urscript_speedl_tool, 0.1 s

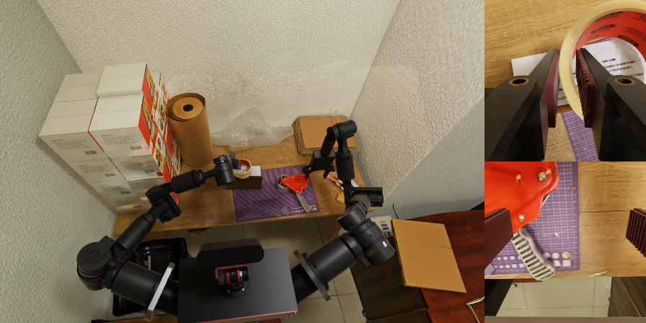R 348 1163 679, 1 100 0, 100 -1 7, 86. L -67 1107 723, 10 87 49, 98 0 -19, 13. Camera 1292, -2 83 56, 100 3 0

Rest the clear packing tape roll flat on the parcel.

speedl(in_tool([0.000, 0.000, 0.000, 0.00, 0.00, 0.00]), a=5) # right
rq_move(0) # right
speedl(in_tool([-0.018, 0.005, 0.018, 0.00, 0.00, 0.00]), a=5) # left
rq_move(255) # left
